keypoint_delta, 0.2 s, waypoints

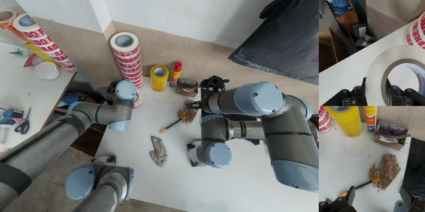R 225 481 208, -5 94 34, 99 0 15, 87. L -179 631 274, -26 94 23, 67 0 75, 37. Camera 751, 6 92 38, 100 -7 0

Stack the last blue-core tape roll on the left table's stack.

R500500500504500500495500499 L399441532477500472527500528
